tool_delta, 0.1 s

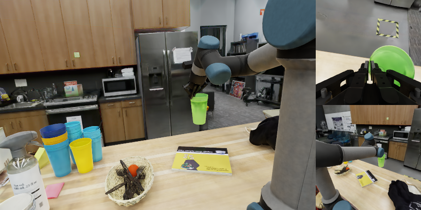R 156 187 878, -14 81 57, 94 -7 34, 4. Camera 433, -2 25 97, 100 8 0

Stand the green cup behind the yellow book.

R481549536497500505496
